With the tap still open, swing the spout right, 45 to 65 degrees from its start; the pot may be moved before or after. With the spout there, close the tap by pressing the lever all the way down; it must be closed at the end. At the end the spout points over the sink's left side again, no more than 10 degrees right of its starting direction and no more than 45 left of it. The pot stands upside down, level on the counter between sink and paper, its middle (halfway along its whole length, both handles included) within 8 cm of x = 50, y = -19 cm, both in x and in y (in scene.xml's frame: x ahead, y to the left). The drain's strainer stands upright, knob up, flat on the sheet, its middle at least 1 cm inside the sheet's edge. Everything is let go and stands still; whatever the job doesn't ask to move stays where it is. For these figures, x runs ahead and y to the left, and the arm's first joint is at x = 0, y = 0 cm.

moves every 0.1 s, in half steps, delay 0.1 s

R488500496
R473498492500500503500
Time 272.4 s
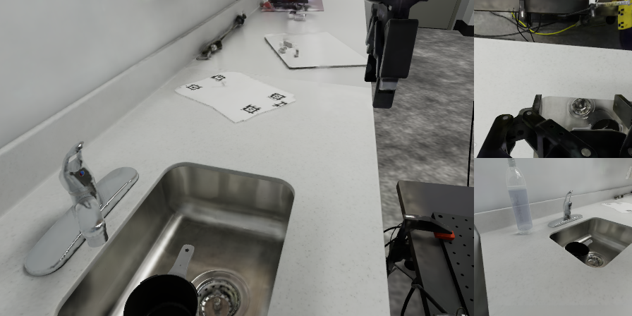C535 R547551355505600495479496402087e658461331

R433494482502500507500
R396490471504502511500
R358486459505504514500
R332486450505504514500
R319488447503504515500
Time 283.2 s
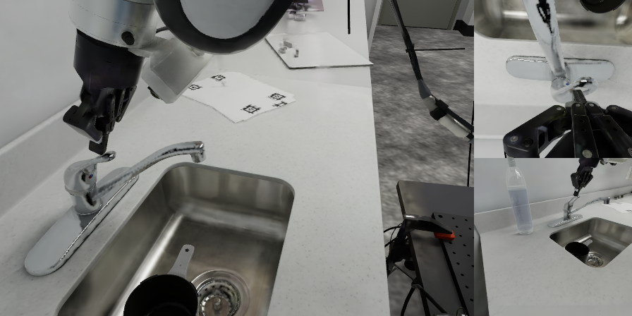C535 R452567350465594507477499403000e588473343

R524504495
R521502496
R515502497
R514504495
R508506496
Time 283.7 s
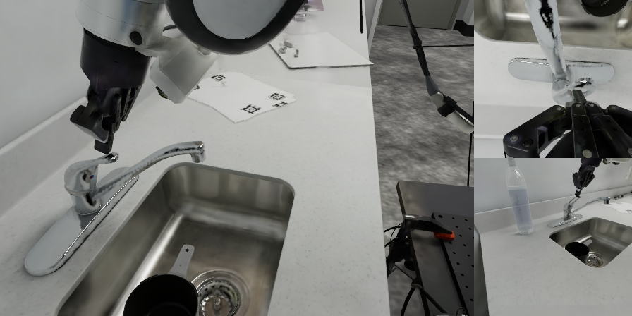C535 R454567350465593508477500403000e590472343

R505508496
R502508497
R502510497
R502510497
R502510497
R502508497
R502508497
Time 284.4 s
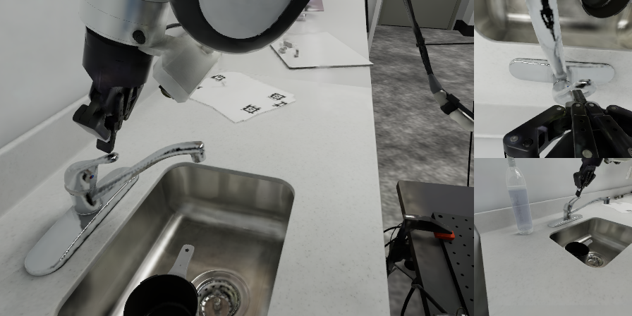C535 R455566350466594508477500403000e591471343

R502510497
R502508497
R507496498
R508484499
R523464510
R536446522
R559448548
R573452573
R585464590
R589472598496496505500
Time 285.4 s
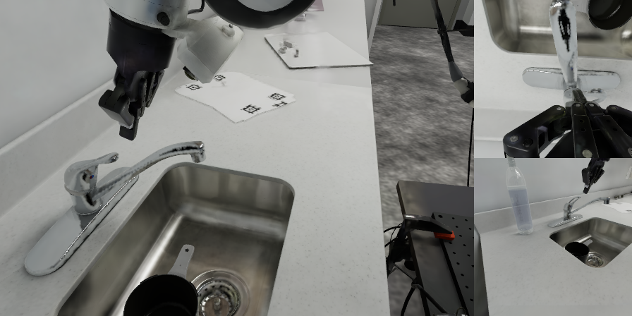C535 R464564356469595509476502403000e597468343

R571490582498496506500
R551502564498496509500
R523528535499496512500
R503546515499496512500
R490542497499496512500
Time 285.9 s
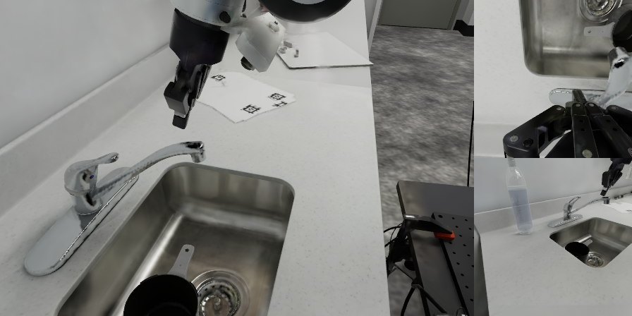C535 R480570367472596509475501403000e606464343

R481528488499496512500
R474506478499496512500
R470488470500498513500
R468478463501498511500
R472478458501500511500
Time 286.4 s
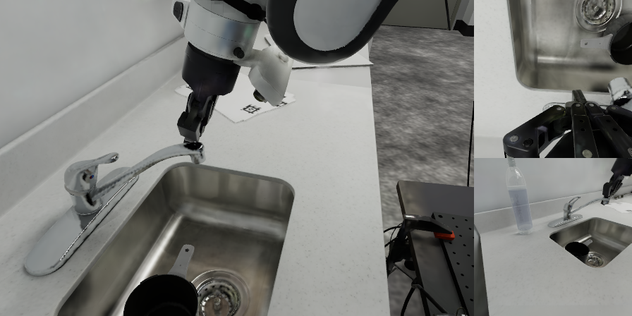C535 R482576363471595507477501403000e605464343

R470478437500500510500
R471480420500500510500
R463480406500500510500
R460480401501500508500
R450482401500500507500
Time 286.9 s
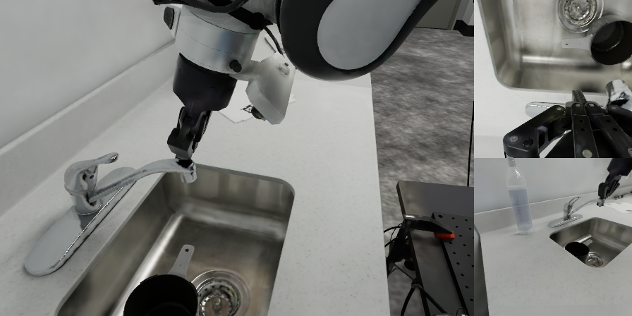C535 R480575348470595508478501403000e605464340

R440484407500502507500
R426486413498502506500
R408486417
R394484424
R385482430
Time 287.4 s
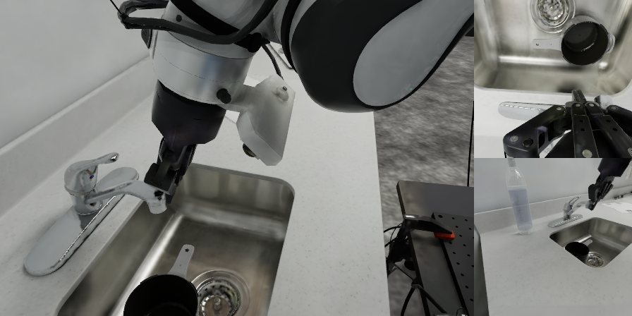C535 R475576331469595508478501403000e601465337

R392482447
R404482461498502506500
R420480479498502506500
R435480493500502507500
R444480500501502506500
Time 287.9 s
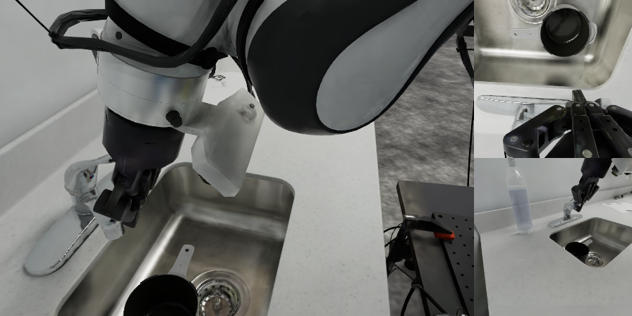C535 R467576324469595508478501403000e595469336

R450480502
R452480501
R454480500498500506500
R456478499498500506500
R462478501498500506500
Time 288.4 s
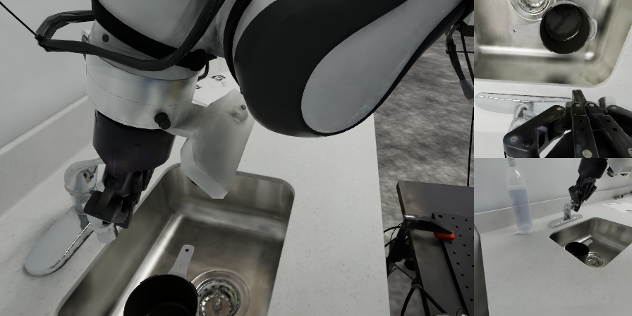C535 R465576324469595508477501403000e593470336

R470478500
R482482501
R492486501
R500492500
R504496501
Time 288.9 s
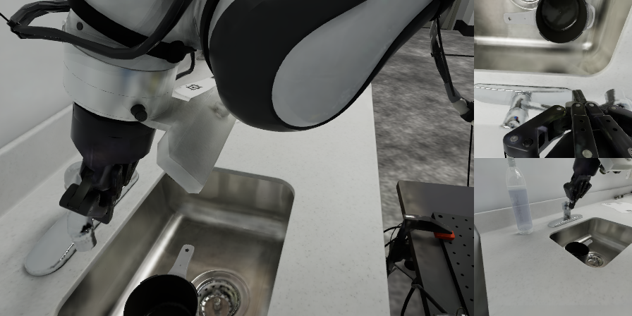C535 R460574324467594508477500403000e591471336

R506498502
R507498500
R507498500
R507498500
R507498500
R507498500
R507500500
R507500500
R507500500
R506502499
R506502499
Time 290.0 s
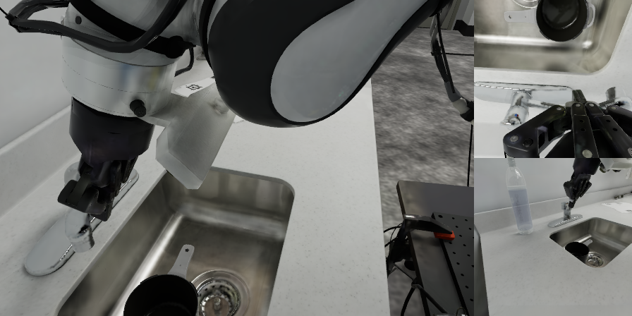C535 R460573324467594508477500403000e591471336

R506504499
R506504499
R503504500
hold
hold
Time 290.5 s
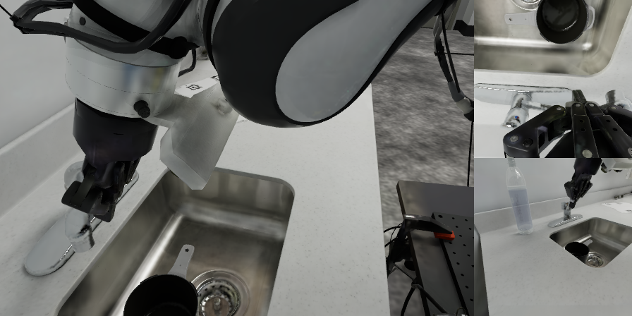C535 R461573324467594508477500403000e592470336

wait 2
R511500506
R523500510
R552502524502494501500
R576504536502488501500
R583512546500472503540
R581516552502458504540
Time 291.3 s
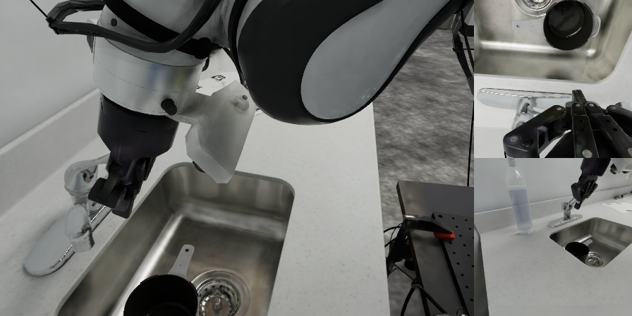C535 R467575327467594506481500402001e595468337

R563524553504442505540
R540522540505450504540
R523526535505442504532
R510520523505452504523
R505524526504442505515
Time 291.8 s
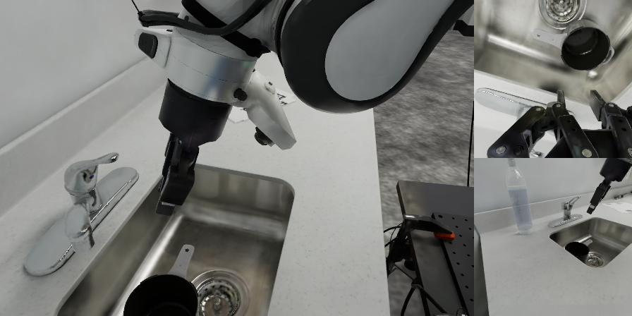C535 R477579336466594497513501401041e602465340

R500520523504452505506
R500530530504442505500
R495526524502452504500
R494538534502436504500
R497546540502420504500
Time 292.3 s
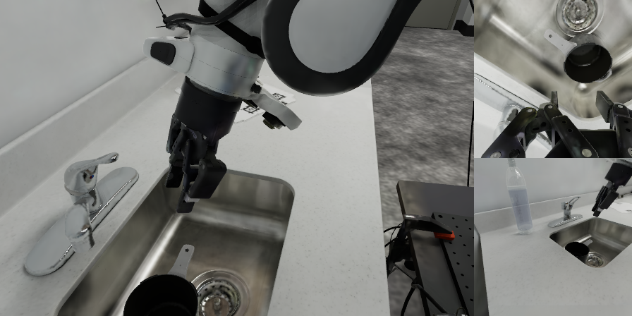C535 R480583342467594488545504411052e602466344

R498554549503406502500
R496556555503398502500
R485560549500404503500
R479564537498412503500
R469580514498430503500
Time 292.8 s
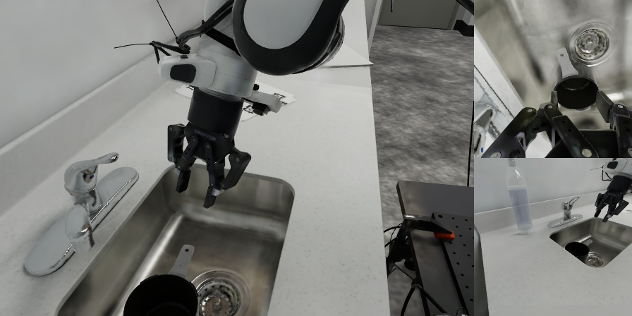C535 R484592352477594476586508449052e598469353

R466596499499444502500
R462602484497464500500
R461604475498478499500
R460584480500488500500
R460564487502494501500
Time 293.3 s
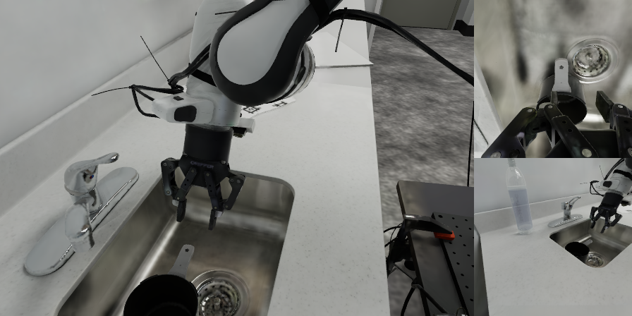C535 R483608351484594468596508475052e589478362

R465540496
R469522504
R473514509
R474510511
R477512510
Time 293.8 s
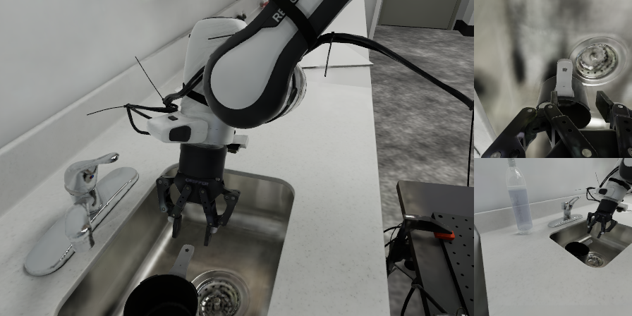C535 R481612349485593467597508477052e584482363

R480512507
R486512505
R492508501
R497504500
hold
